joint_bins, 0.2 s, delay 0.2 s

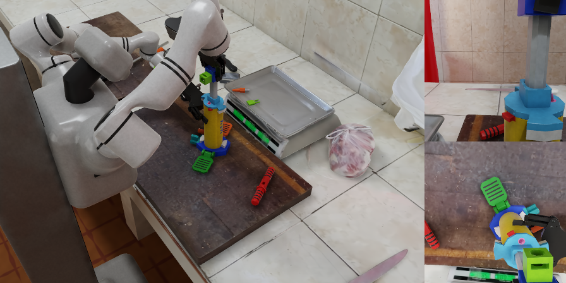R joints 115 75 -136 -50 -74 -102 54, 367 -5 318, 16 3 -99, -12 99 1, 34. L joints -34 -91 113 60 47 67 -82, 367 1 167, 10 -96 -26, -100 -10 0, 58. Camera -221 -833 1010, 42 60 -68, 82 -58 0

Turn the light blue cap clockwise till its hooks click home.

126 131 125 122 126 132 139 83 128 128 128 128 128 128 128 182
